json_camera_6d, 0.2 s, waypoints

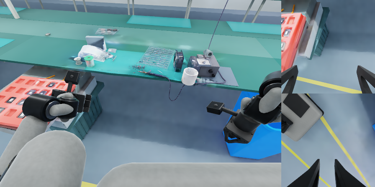R 310 155 483, -1 70 71, 71 -50 50, 22. L -269 24 582, -15 -6 99, 97 17 15, 89. Base. Camera 599, 0 -70 -71
{"right": {"position": [0.310, 0.155, 0.483], "rotation": [-0.705, -0.511, 0.492, 0.709, -0.498, 0.499], "gripper": 0.022}, "left": {"position": [-0.269, 0.024, 0.582], "rotation": [0.180, -0.983, -0.032, 0.973, 0.173, 0.155], "gripper": 0.089}, "base": [0.000, 0.000, 0.000]}

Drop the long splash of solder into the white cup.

{"right": {"position": [0.310, 0.155, 0.483], "rotation": [-0.705, -0.511, 0.491, 0.709, -0.499, 0.498], "gripper": 0.023}, "left": {"position": [-0.269, 0.024, 0.582], "rotation": [0.180, -0.983, -0.032, 0.973, 0.173, 0.155], "gripper": 0.089}, "base": [0.010, 0.002, 0.003]}
